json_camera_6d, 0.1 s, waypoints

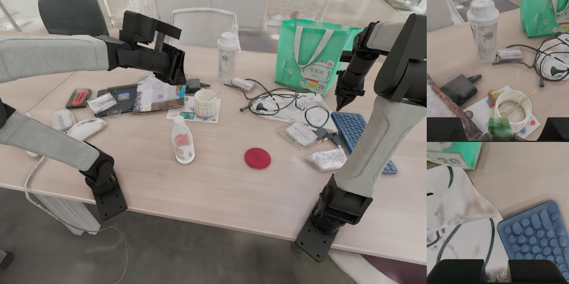R 441 -119 698, 17 46 87, 92 26 -31, 2. L -110 -203 655, 55 -16 82, 76 50 -41, 26. Camera 542, 0 -64 -77
{"right": {"position": [0.441, -0.119, 0.698], "rotation": [0.367, -0.849, 0.380, 0.915, 0.257, -0.310], "gripper": 0.002}, "left": {"position": [-0.110, -0.203, 0.655], "rotation": [0.347, -0.850, -0.396, 0.759, 0.503, -0.414], "gripper": 0.026}}

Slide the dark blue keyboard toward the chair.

{"right": {"position": [0.451, -0.108, 0.727], "rotation": [0.367, -0.848, 0.382, 0.916, 0.259, -0.307], "gripper": 0.003}, "left": {"position": [-0.080, -0.218, 0.668], "rotation": [0.348, -0.849, -0.398, 0.757, 0.505, -0.415], "gripper": 0.016}}
